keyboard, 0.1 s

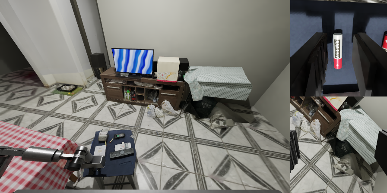R 516 59 269, -1 47 88, 77 -57 30, 72. L -342 807 270, -5 100 6, -100 -4 -5, 23. Base. Camera 822, 0 58 81, 100 1 0

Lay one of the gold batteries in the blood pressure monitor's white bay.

L> r6
